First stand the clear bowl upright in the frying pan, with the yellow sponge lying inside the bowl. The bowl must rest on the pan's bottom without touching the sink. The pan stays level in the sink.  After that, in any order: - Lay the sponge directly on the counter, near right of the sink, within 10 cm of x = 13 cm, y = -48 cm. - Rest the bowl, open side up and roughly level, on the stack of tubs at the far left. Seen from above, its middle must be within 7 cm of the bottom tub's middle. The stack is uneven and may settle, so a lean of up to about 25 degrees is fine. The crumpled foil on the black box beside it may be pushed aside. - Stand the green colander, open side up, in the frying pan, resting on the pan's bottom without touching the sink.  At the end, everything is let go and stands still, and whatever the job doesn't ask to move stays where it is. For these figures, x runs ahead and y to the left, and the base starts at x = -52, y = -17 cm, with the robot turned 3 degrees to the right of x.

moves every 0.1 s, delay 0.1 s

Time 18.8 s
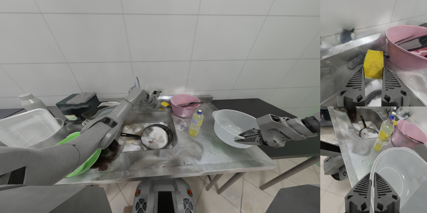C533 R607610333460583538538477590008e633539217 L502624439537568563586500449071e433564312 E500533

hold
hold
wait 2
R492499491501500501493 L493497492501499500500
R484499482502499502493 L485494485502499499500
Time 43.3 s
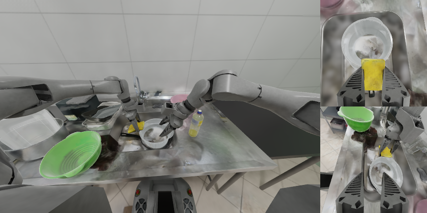C533 R501604348448583519498477597071e613548303 L461631376518598501496502400073e405515309 E500533

R508472498500500500508e506476504 L531506510500512503500
R508469499500500500505e506472504 L535507510500514504500e538495524
R505478504 L523505506500509503500e527492516
R504481502502500500506 L525503509501508502500
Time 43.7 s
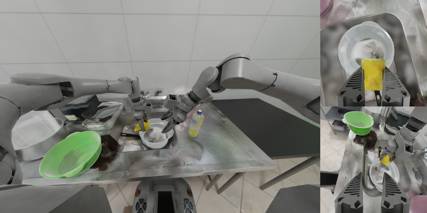C533 R503595347448583518498478597078e615542304 L471634379514599498482500402073e415515317 E500533

R505479500501500500506 L529509510501511502500
R506477500 L534514508501513503500
R504486501e504481501 L521511503500508502500
R503488501500501500505e504480500 L518517500500507502500e526501508
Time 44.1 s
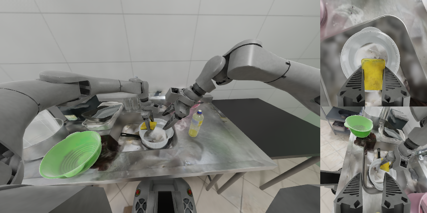C533 R505588346448583518498478597083e616536305 L483637383512599497468501405073e428516323 E500533

R503483504501501500505 L518525500500508503500e531505509
R504482504 L526525503501510502500
R503491501 L516517501500506501500
R502493502 L509522497500504501500
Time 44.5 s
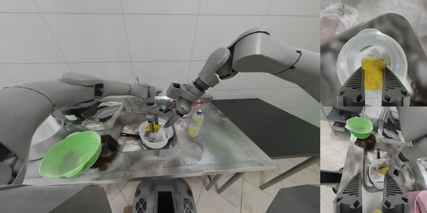C533 R506582346448583519498477597087e618530304 L490646384509600496459500409073e438520325 E500533

R502493501e504486497 L508530496500505501500
R502492501e505484497 L510537494500506502500e524518502
R501491505 L507525495500503501500e518510502
R500496504 L509521495500503500500
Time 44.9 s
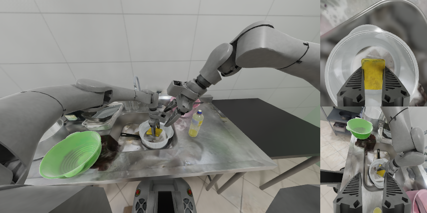C533 R506580346448583519498477597087e618527304 L492656383507600496454500411073e444525326 E500533

L508526497500503501500
L506532495500503501500
Re503491497 L505533495500503501500
Re503489496 L502531496
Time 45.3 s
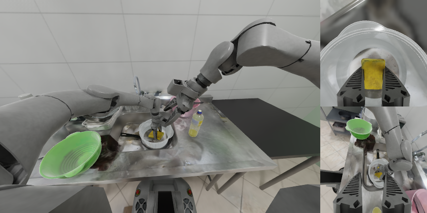C533 R507581345448584518498478598087e619526304 L495667382506600496451500413073e450531326 E500533

R500495504 L501528497
L500517498500501500522
L500507498500501500522
L499501499500500501513
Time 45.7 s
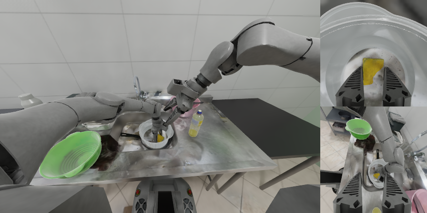C533 R506579347448583519498476597087e619524303 L495674381506600496450500413092e454537325 E500533

L498501500
L498501500
L497501500
L498501500
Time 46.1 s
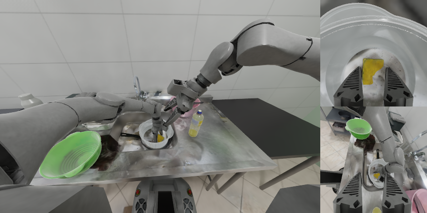C533 R507580346448583519498477597087e619524303 L495674381506600496450500413093e454536325 E500533

L498489500
L498477500
L498466502
L499462503
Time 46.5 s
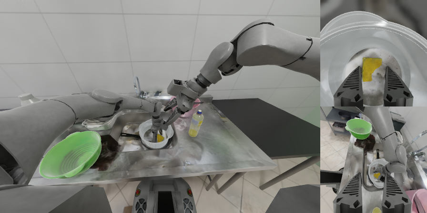C533 R507580346448583519498477597087e620524303 L495669380505600496450499414093e452533326 E500533

Re502492498 L500466503
Re502491497 L500471503
R500495504 L500476502
L500479502
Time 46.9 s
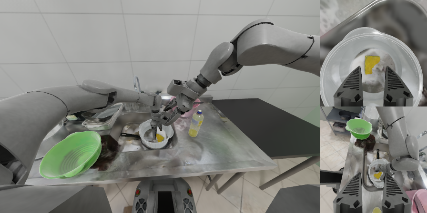C533 R506579346448583519498477597087e620522302 L494656381505600496450499414093e446524327 E500533

L501483501
L501486500
L501491500e503488500
Re502492498 L501492500e504488500
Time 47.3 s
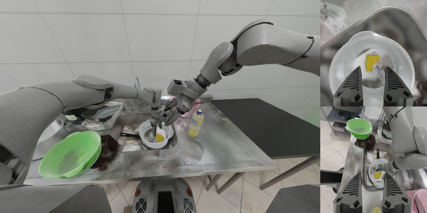C533 R507580346448583519498477597087e620522302 L493652381505600496450499413093e445521326 E500533

Re502491497 L504489503
R499496501 L504491501
L503493499
L502494499
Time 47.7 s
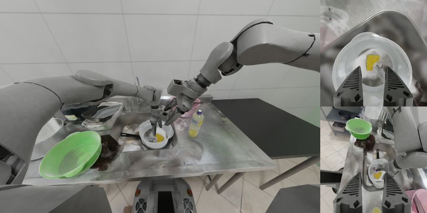C533 R506579347448583519498476597087e621520302 L494649382505600496450499413093e445518326 E500533

L501494499
L501494499
L501496499e504492500
L502498500e505494500
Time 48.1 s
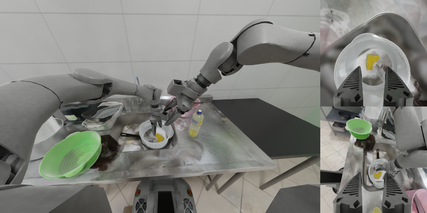C533 R506580346448583519498477597087e621520301 L493648381505600496451498413093e445516326 E500533

L504496502
L504497501
L503499500
hold
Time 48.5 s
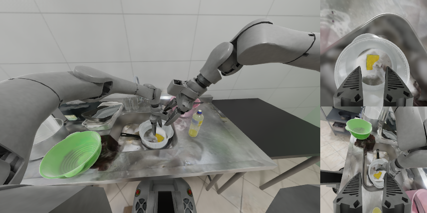C533 R506580346448583519498477597087e621520301 L494647381505600496450499413093e445515326 E500533

hold
L491491493502503498500
L481482486504505497500
L473477485505505498500
L471476487505504498500
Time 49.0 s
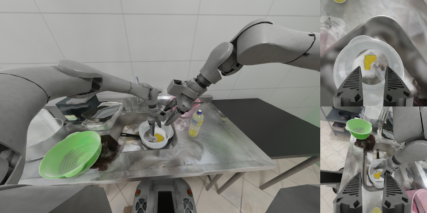C533 R506580346448583519498477597087e620520302 L489642376508600499445504417093e435509324 E500533

L478480491504503498500
R499511504499503498500 L478485491505504498500
R498523509497505497500 L476488487505505498500
R498531509496505496500e487504515 L475491483505505497481
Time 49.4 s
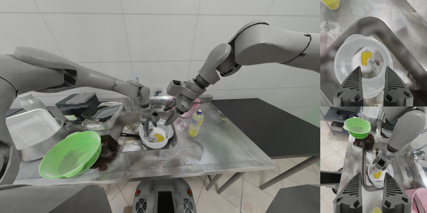C533 R506583349450584520502478597087e618520304 L480637370511599504440510421093e420502317 E500533

R497532509496506496500e486504515 L475495484506505496481
R497529511497506496500 L475500484505506496473
R497530510497506496500 L475503484505506497484
R497533508496506496500 L480512487505505497481e470513479
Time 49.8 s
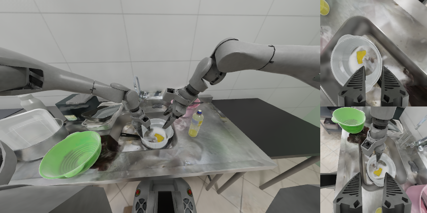C533 R505595354456587521510482598087e612523310 L469637363515598510434518427055e407502309 E500533

R497534508496506496500 L486520490504504497490e477519484
R497535509496506496500e481505514 L495531494501502498495
R496537509496507495500e479503514 L502536498
R494526512498506496500 L504533501
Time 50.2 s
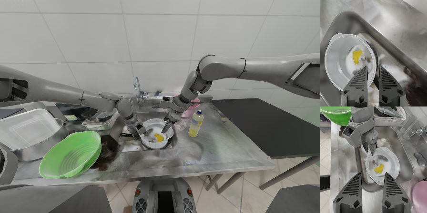C533 R505610358464591520519487597087e605527315 L467647362519597513432523430045e402507306 E500533

R494527512497505497500 L504531502
R496534510496506496500 L504530504
R496532508496506496500e479503511 L504527503
R494530509496506496507e475500512 L503515500e503513504
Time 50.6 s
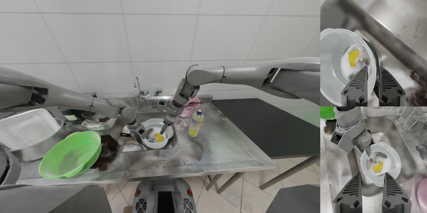C533 R503622362470594518527490596087e596530320 L468658363519597513432522430045e406513310 E500533

R489524520498506496507 L501506500e499508500
R488527521497507496500 L497503498
R492521509497504497500 L497502499
R492520509497504497509 L498501501
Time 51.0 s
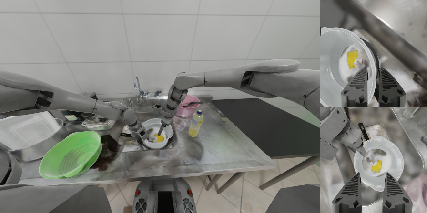C533 R500631370476596518535491593093e585531324 L469660363519597513432523430045e406516311 E500533

R490524515496505496509e465501508
R488529518496506496506e457503508
R487513514499503498500
R488517510499502499500
